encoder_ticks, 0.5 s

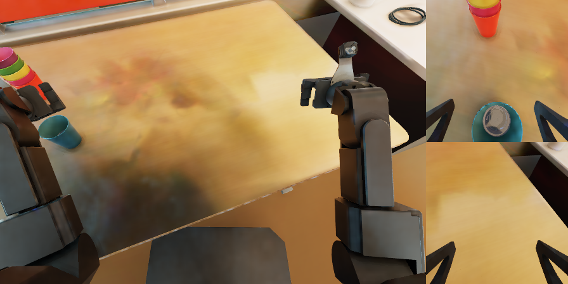R joints -11 10 -2 -106 -3 2 60, 604 -271 134, 84 -8 -54, -1 -99 14, 99. L joints 11 -16 25 105 4 12 -78, 519 477 129, 56 40 -73, 59 -81 1, 98. Torso joints 100. Base. Camera 217 25 508, 49 0 -87, 1 -100 0
1925,2167,2029,840,2013,2070,2730,99,2170,1870,2330,3240,2093,2186,1159,98,100,0,0,2048

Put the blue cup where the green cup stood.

1925,2167,2029,840,2013,2070,2730,99,2099,1899,2325,3318,2089,2202,1166,100,100,0,0,2048
